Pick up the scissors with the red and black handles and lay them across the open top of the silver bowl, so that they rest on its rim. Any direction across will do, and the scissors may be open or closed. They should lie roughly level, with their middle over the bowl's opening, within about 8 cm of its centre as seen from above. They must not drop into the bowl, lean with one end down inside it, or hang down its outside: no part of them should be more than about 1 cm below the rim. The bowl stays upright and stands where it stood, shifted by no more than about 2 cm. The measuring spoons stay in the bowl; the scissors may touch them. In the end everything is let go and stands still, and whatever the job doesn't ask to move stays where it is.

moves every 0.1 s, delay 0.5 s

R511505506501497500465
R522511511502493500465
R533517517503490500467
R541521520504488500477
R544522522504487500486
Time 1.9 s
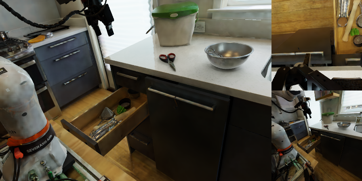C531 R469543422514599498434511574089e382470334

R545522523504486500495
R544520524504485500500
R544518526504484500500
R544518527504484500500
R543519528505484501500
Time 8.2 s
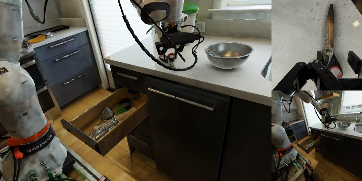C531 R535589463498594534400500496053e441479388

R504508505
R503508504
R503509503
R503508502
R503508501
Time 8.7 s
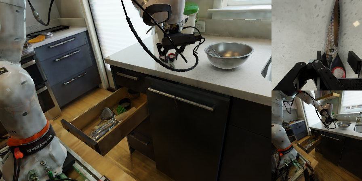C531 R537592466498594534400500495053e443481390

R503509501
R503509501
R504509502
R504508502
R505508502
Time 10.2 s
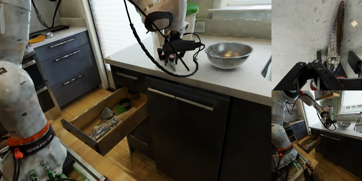C531 R536598467496594535400498494053e446484392

R500499500500500500460
R500498500500500500460
R499499500500500500460
R498500499499500500460
R498489499499500500468
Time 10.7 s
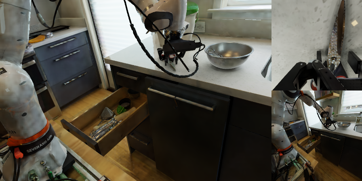C531 R537598467496594535400498494053e446484392

R499478498499500500477
R503460496499508500477
R508444493499517500477
R514439487499524500490
R517441484499527500490
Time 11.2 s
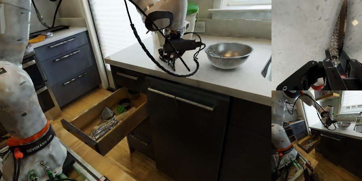C531 R537597467496593536400498494024e446483392

R511459486499520500490
R503477491498513500490
R498491495498507501490
R496498497498504501490
R496498497498503500490
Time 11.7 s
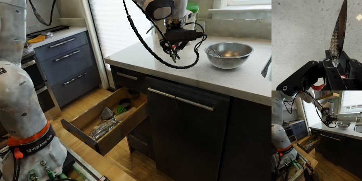C531 R541584466501593536400498508023e444480389

R497498497498503500490
R497498497498503500490
R497498498
R497498498
R498498498
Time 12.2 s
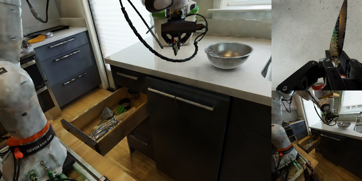C531 R544577464504593537402497519023e441478387

R498498498
R499499498
hold
hold
hold
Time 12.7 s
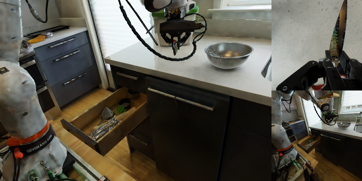C531 R543577464505594534403497522023e440478387

hold
hold
R510495496500504499490
R520491491500508499490
R532488486501513499490
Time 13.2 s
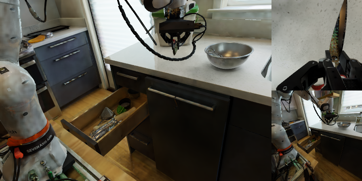C531 R543576463505594535403497522023e440477387

R542485483501516499490
R546486483501516499490
R550489483501516499490
R553494484500516499490
R553498485500515499490
R554501486499515500490
R555502486500515500490
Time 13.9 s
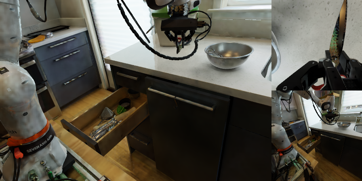C531 R549573458509594534406497534023e441477386

R554502486500515500490
R554503485500515501490
R554504485500515501490
R553504486500515501490
R553506486500515501490
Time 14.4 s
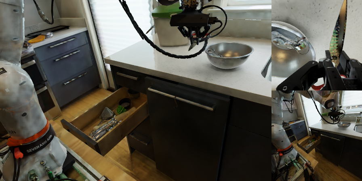C531 R564569450518593532415498552023e445480386

R549508488500515501490
R545509491500513501490
R539509494500511500490
R529507499500507500490
R525507500500507501490
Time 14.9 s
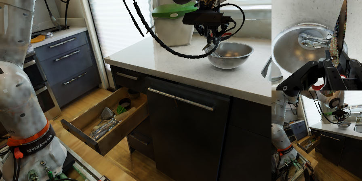C531 R580568441524593528426498568023e452485388

R522507500500507501490
R521507498500508501490
R520508498500507501490
R519509498500506501490
R519509498500506501490
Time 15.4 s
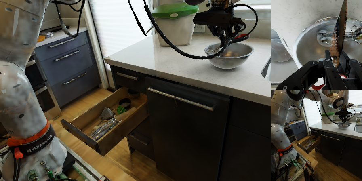C531 R592569436529593525437499578023e459492389

R518508498500506500490
R517508498500505500490
R514507500500503500490
R512506501
R511506502
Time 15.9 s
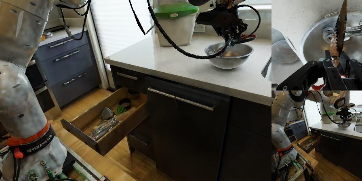C531 R596570435530593523445498583023e461495390

R510506502
R509506502
R508505502
R506502503
R504499504
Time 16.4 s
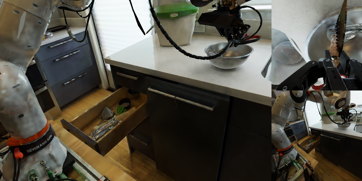C531 R598570434531593521449498586023e462497391

R501497504
R500497503
R498498502
R498499501
R498500500
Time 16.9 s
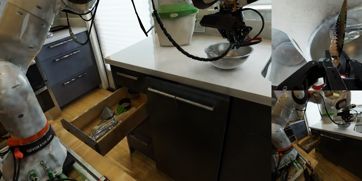C531 R600573434532593520449499586023e464499391

R498500500
R498500500
R498500500
R498500500
R498500500
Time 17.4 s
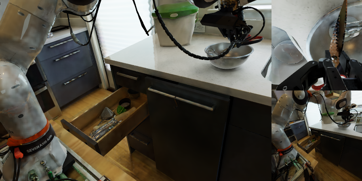C531 R601572434532593520449499586023e465500391

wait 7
R499505500
R500509500
R501510501
R502510501
R504510501
R506511501
R507510501
R508510501
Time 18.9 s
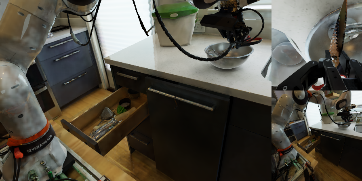C531 R600573435531593521449497586023e465500391

R509510501499499497490
R510509501499499497490
R510507501499499497490
R510505501499499497490
R511504501500499496490
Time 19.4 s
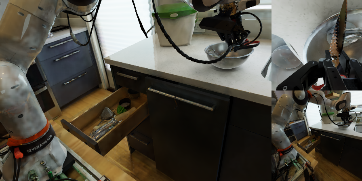C531 R599576435529593521449496586023e465500391

R511503501500499496490
R510503501500499496490
R508504501
R506503501
R504501501
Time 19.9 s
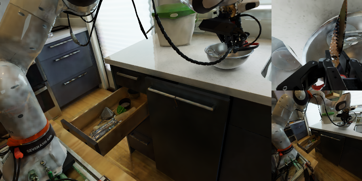C531 R599578435528594521449496586023e465501391

R503500501
hold
hold
hold
hold
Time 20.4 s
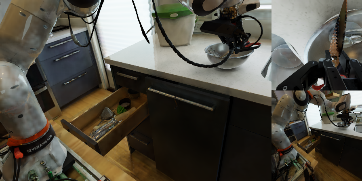C531 R601579435531593521449498586023e466502391

hold
R500499500499500501530
R499499500500500501530
R498499500500500501530
R497501499499500501522
R497502499499500501513
